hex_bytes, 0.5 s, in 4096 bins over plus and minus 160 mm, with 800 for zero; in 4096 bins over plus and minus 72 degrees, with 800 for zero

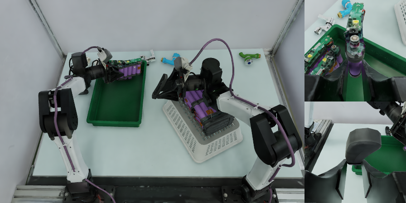R -11 704 492, -100 1 -7, -7 2 100, 25. L -195 822 695, 85 24 47, 48 -1 -88, 21. Camera 963, -5 84 54, 100 6 0

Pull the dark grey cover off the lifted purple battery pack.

80D8038018008067F2FFF5308228AC7F57F17E3FFF
